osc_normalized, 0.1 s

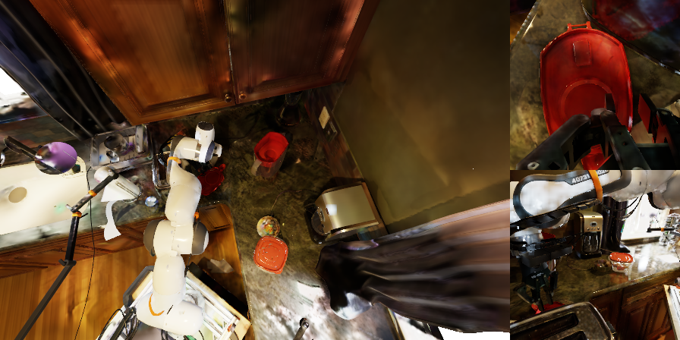R 575 361 114, -26 8 -96, 23 97 2, 27. Camera 291 -193 1324, 34 23 -91, 57 -82 0

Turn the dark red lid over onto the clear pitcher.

[0.018, 0.014, -0.043, 0.001, 0.002, -0.004, 0.37]
